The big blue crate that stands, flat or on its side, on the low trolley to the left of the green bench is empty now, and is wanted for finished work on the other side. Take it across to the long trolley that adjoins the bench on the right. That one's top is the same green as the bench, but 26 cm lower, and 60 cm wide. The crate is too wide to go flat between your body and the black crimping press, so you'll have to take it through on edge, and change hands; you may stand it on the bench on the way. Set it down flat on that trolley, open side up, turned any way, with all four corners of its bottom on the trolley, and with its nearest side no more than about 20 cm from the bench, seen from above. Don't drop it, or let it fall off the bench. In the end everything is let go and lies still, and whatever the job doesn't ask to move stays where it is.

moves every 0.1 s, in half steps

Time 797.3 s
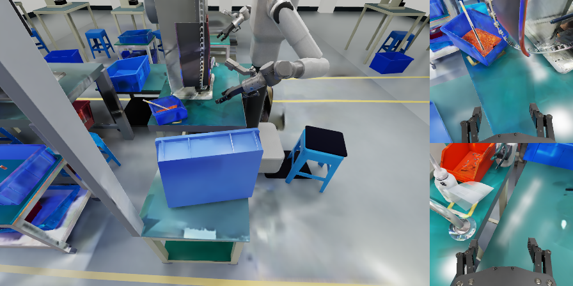C545 R508617662425559469462500593072e627579641 L505620449426559532540501592072e620590472

L499508490494496500500
L497516480486494499500
L497516484486494499500e516482493
L497516486486496499500e518478493
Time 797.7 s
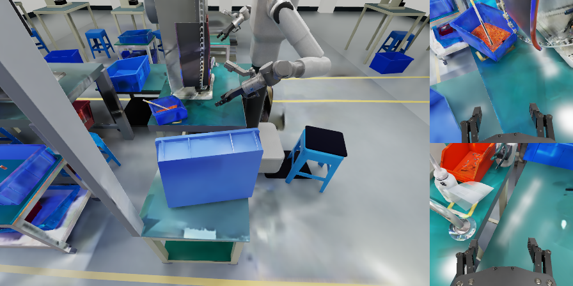C545 R508617662425559469462500593072e627579641 L504623445425562523536509593072e621589472

L501520484484496497500
L497518480484494499500
L497518482486494501500
L499518482486494499500
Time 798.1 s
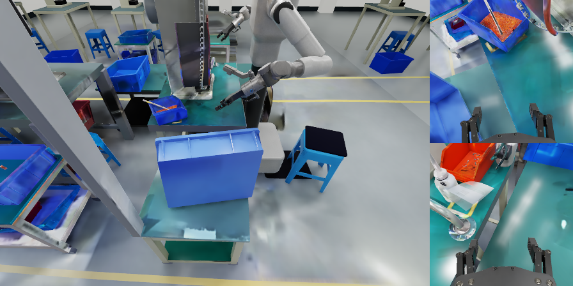C545 R508617662425559469462500593072e627579641 L504626440425565512532520593072e622588473

L499518482484492499500
L499518482482492499500
L499518486484494499500
L499518484484494501500
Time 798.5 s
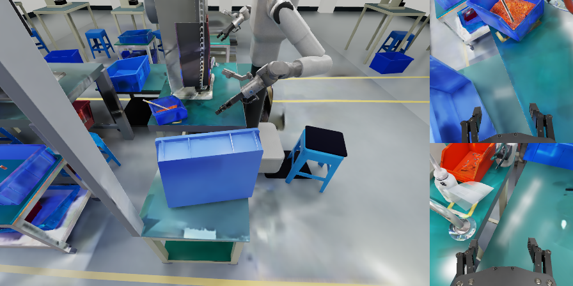C545 R508617662425559469462500593072e627579641 L503630436425566499527532591072e623589475

L501518482482492501500
L503520482482492499500
L501514488488494499500
L501514488486494499500
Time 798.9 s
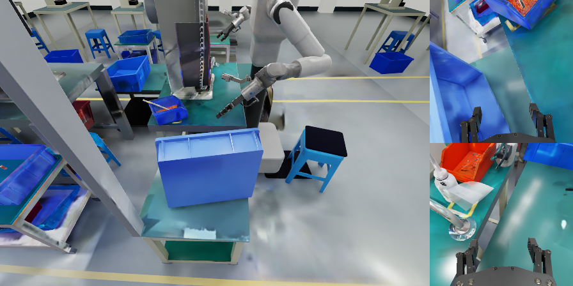C545 R508617662425559469462500593072e627579641 L504634431426566486522543587072e624589478

L503516482480492499500
L505518484478490499500
L502512494488494501500
L504512494488494501500
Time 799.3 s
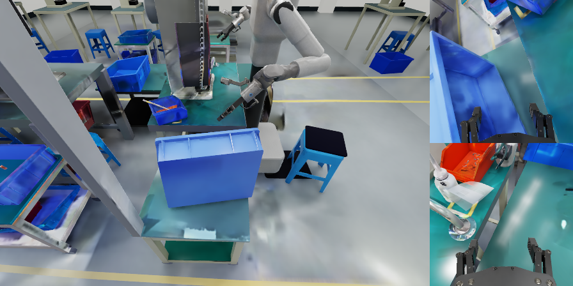C545 R508617662425559469462500593072e627579641 L505636427427563473517555582072e625589481

L507514482478490499500
L507516488482492499500
L509516487480490501500
L513516481474488499500
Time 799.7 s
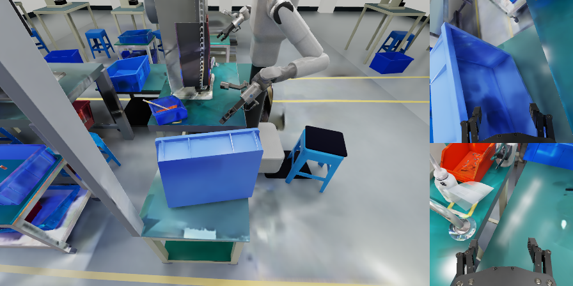C545 R508617662425559469462500593072e627579641 L507638423430557457511569572072e625590485

L510516493484492499500e504496504
L511512489480490499500e504496502
L519512481470486498500
L514516495484492499500
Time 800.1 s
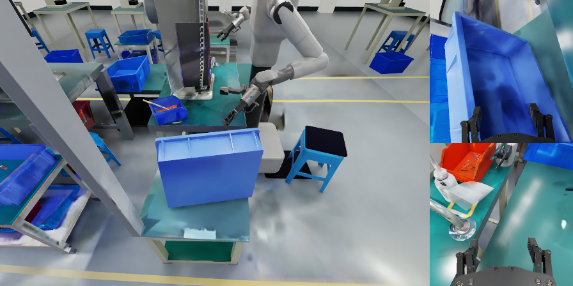C545 R508617662425559469462500593072e627579641 L509640419434548442506580559072e625590487

L512512495484492499500
L515504485472488499500e496506500
L510510495484490501500e497500490
L508508496482492499500
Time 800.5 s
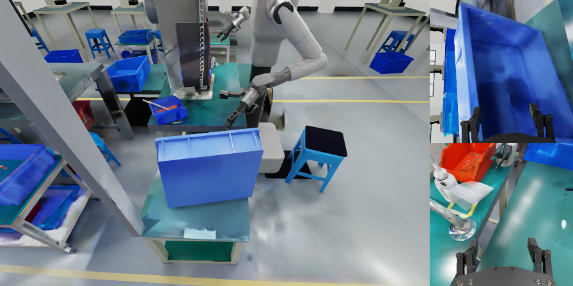C545 R508617662425559469462500593072e627579641 L512640417439538431502589546072e624592488

L509500487474486497500
L508508496486490499500
L502502496484490499500e484516493
L503494488472484497500e472524493
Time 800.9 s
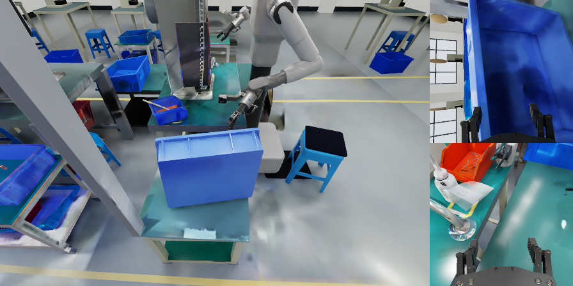C545 R508617662425559469462500593072e627579641 L514639414447526420500595531072e621595489

L493492490470482498500
L491490488470480500500
L489488491472480499500
L487488491474480499500e440538505
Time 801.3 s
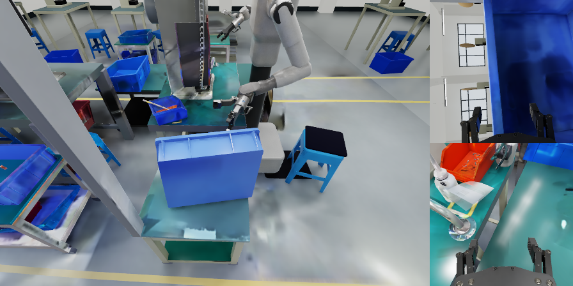C545 R508617662425559469462500593072e627579641 L513636411459507409498600508072e611603492

L488488493476480499500e444532501
L488488493478484499500
L490494499488492501500
hold
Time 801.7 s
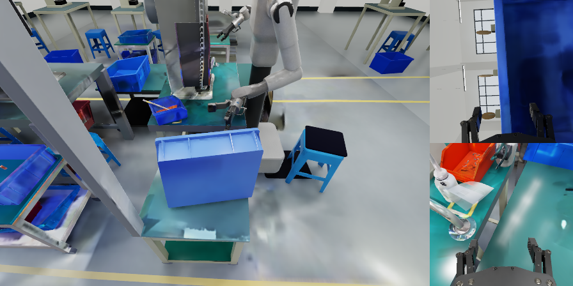C545 R508617662425559469462500593072e627579641 L511634410468495405497600496072e602608493

hold
hold
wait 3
L493504488500496500500e485506491
L474508459500486500500e446518473
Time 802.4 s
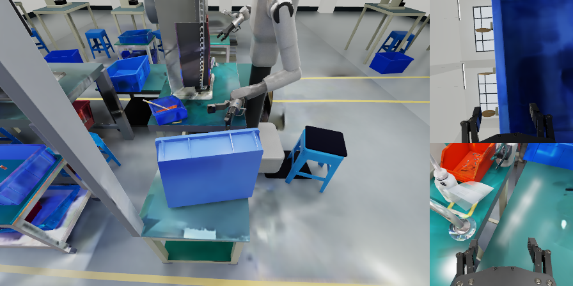C545 R508617662425559469462500593072e627579641 L510635408471496404498600496072e599609491

L450502429500478502500e403526451
L441490409500472504500e381520440
L449478411500472502500e385508444
L465478438500480502500e420500462
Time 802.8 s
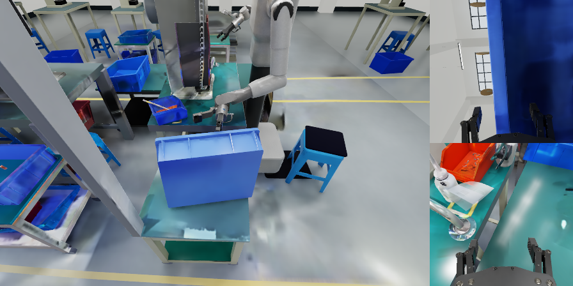C545 R508617662425559469462500593072e627579641 L501634392490496401498600496072e580612482

L485488475500492502500e465498484
L496496494
hold
hold
hold
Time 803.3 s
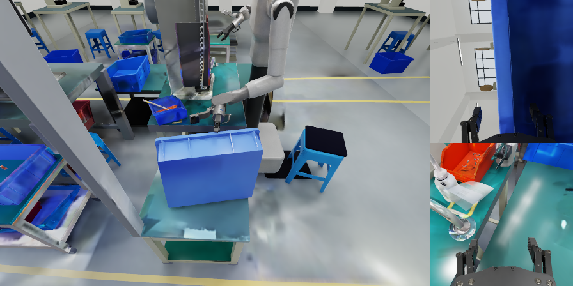C545 R508617662425559469462500593072e627579641 L500633390492496400497600496072e576612480

L498500500500500500460
L498500500500500500460
L500500500500500500460
L500500500500500500460
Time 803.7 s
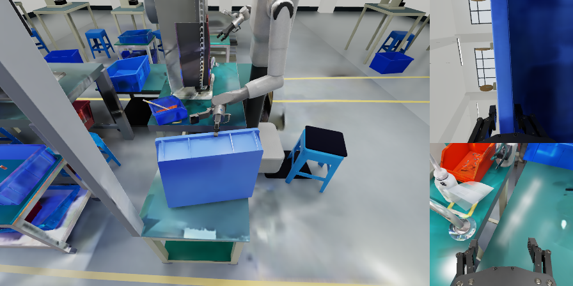C545 R508617662425559469462500593072e627579641 L500633390492496400497600496028e576612480

L500500500500500500472
L500500500500500500482
L500500500500500500482
L500500500500500500482
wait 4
L507492490502508498490
L515482481504518494490
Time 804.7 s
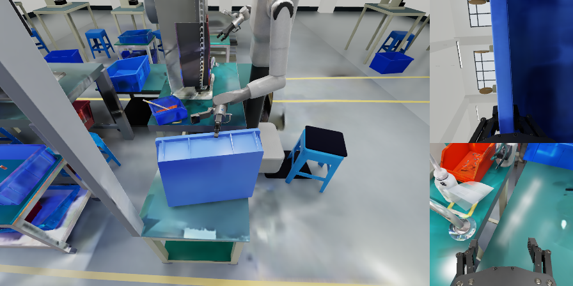C545 R508617662425559469462500593072e627579641 L501632388488498401499600498018e581610477

L527466475506526494490
L530452470506530496490
L534428468502534498490e618434450
L536408466498536500490e618422462
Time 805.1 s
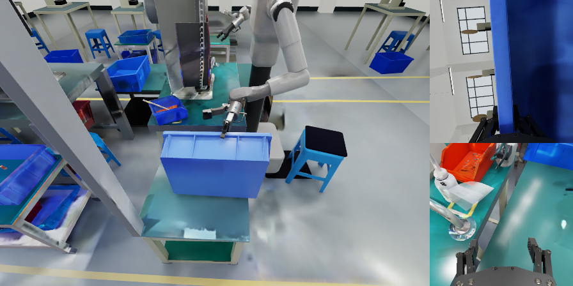C545 R508617662425559469462500593072e627579641 L507626383466507406503600506018e602599466

L540392468494536502490
L542390470494536502490
L545386472494536500490
L545382472492534500490
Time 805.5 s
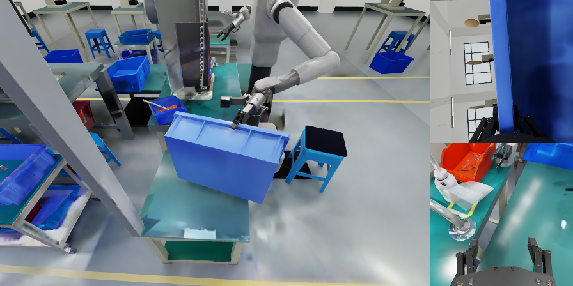C545 R508617662425559469462500593072e627579641 L516608378442507419504600507018e623579462

L547380476492534502490
L549382477492532502490
L551384477492532500490
L551386477492532500490
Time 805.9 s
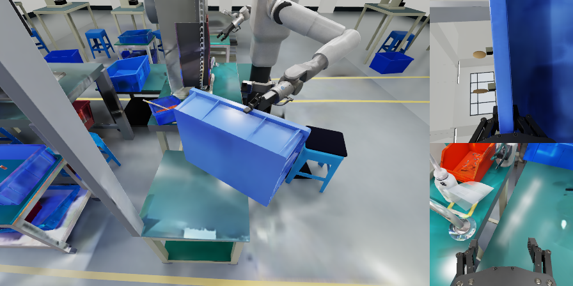C545 R508617662425559469462500593072e627579641 L524588375423506437504600505018e635561466

L557390483490532501490e526472535
L559394489490532501490e516492531
L558402503494530504490
L553408517496530506490
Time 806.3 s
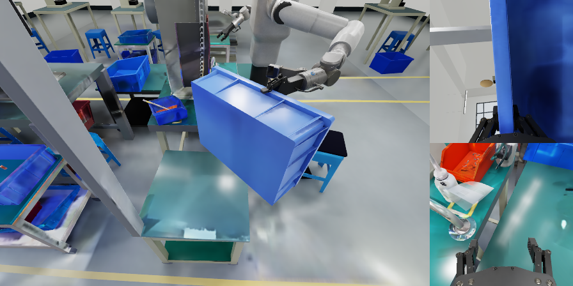C545 R508617662425559469462500593072e627579641 L534570376409505459505600501018e639556471

L546430530498528504490e507498516
L542440532500522506490e505516518
L525456517500510508490
L508470502496502506490
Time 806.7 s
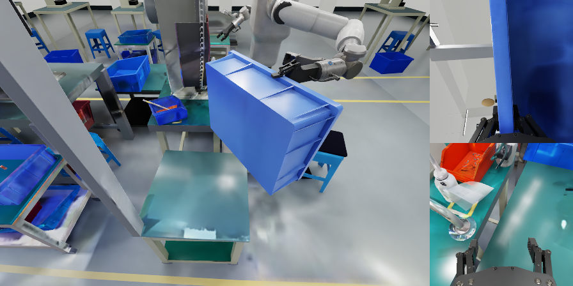C545 R508617662425559469462500593072e627579641 L540563382404505471504600502018e640555473

L502484498
L502482498
L500482498
L500482500
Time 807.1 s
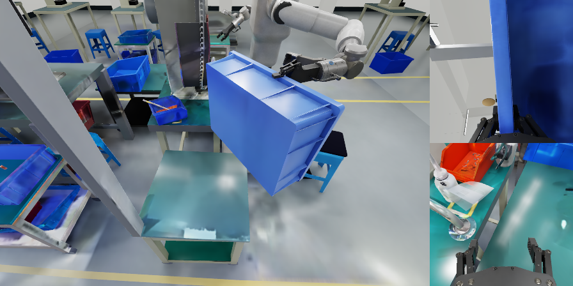C545 R508617662425559469462500593072e627579641 L541563381404505471505600501018e640555473

L500486500
L500492500
L500494500
hold
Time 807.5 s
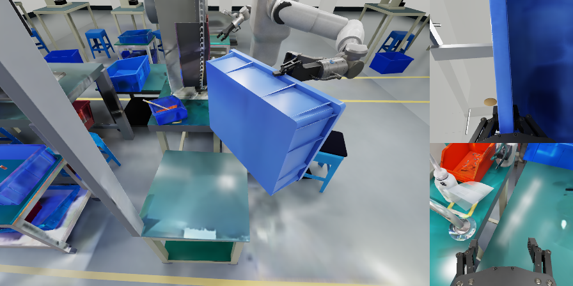C545 R508617662425559469462500593072e627579641 L541561381404503471503600500018e640556473

hold
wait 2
L501494522498506502490e502506508
L508482572494522506490e505520526
L516480609490534507490e506530540
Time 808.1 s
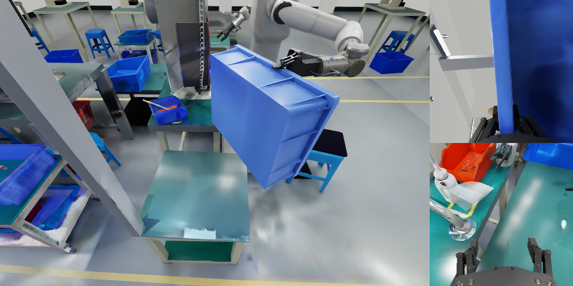C545 R508617662425559469462500593072e627579641 L542559392402500482500600497018e640557476

L517484591492528506490e504528534
L510494538496510504490e501514516
L502498506
hold
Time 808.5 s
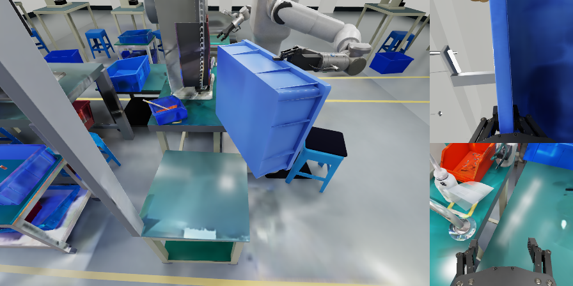C545 R508617662425559469462500593072e627579641 L543558399400497491497600495018e640560479

hold
hold
L489508521500504498490e502494504
L460522574502518494490e507486512
L431536640506534492490e511478517
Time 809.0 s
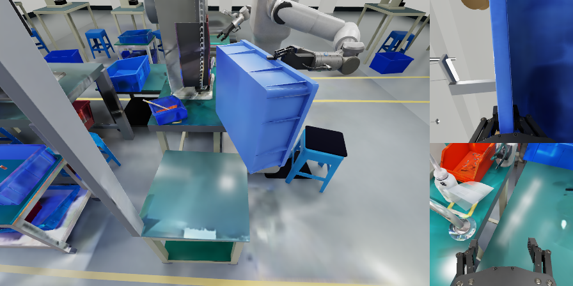C545 R508617662425559469462500593072e627579641 L538560409400500499500600495018e641558481

L422540686510544491490e511472523
L432532700512546493490e511470525
L451520677510538495490e509474524
L472510618508524500490e507482516
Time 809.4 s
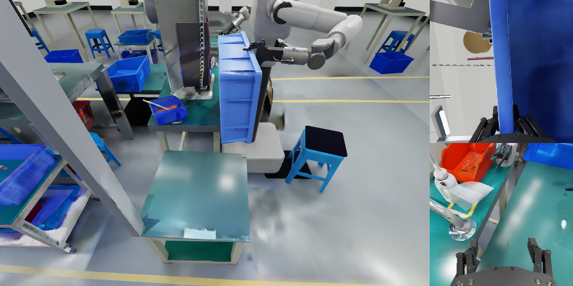C545 R508617662425559469462500593072e627579641 L526565445404502527502600501018e643553485

L491506549504510500490e502492506
L498504508
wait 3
L502506500
L502508500
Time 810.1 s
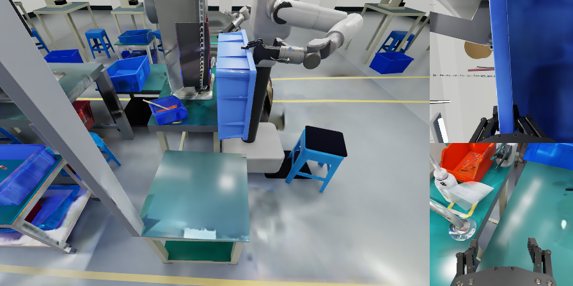C545 R508617662425559469462500593072e627579641 L525566449404502529503600502018e644553486

L502510500
L500510500e498522508
L500510500e497524510
L502506500
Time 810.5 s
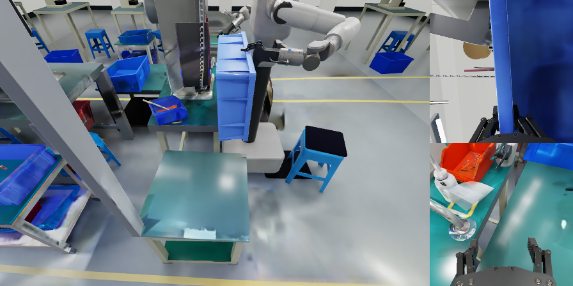C545 R508617662425559469462500593072e627579641 L525567449404502530503600502018e643556487

L502506500
L500508500
L500510502
L502512502500498500490
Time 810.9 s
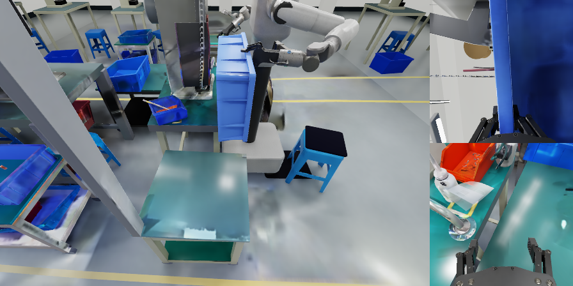C545 R508617662425559469462500593072e627579641 L525569449404502529503600502018e643558487

L502510500
L500508502
L500508502
L500510502
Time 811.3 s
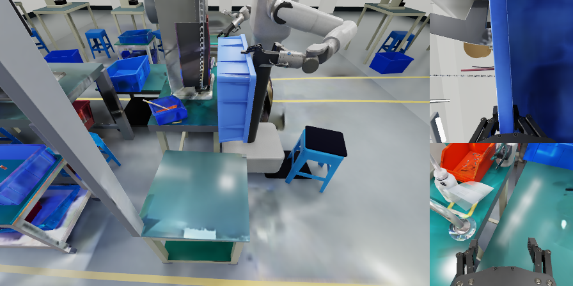C545 R508617662425559469462500593072e627579641 L525570449404502528502600502018e643559488

L502510500
L502510500
L500510500
L500512502
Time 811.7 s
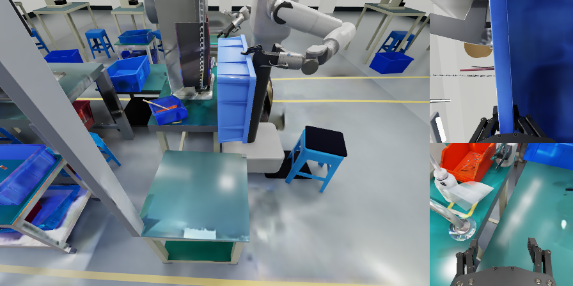C545 R508617662425559469462500593072e627579641 L525571449404501529502600502018e642561489

L502514502
L502516502e502492500
L500500500500500500490
hold
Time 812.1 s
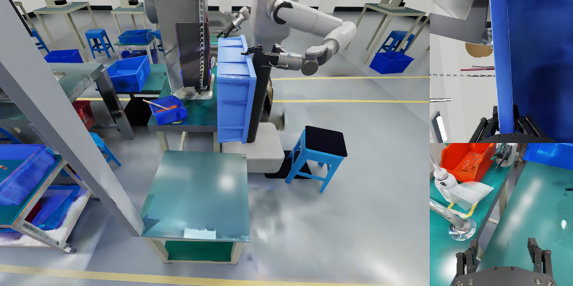C545 R508617662425559469462500593072e627579641 L525571449404500528501600502018e642560488

hold
hold
L500502502500500500540
L500502502500500502540
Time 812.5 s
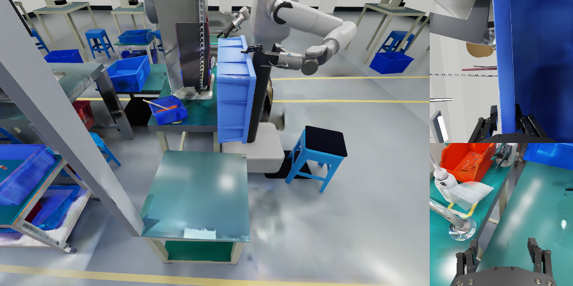C545 R508617662425559469462500593072e627579641 L525570449404499528500600502035e642560488

L500506502500500500539
L502508500500500498519
L502508500500500498506
L502506500
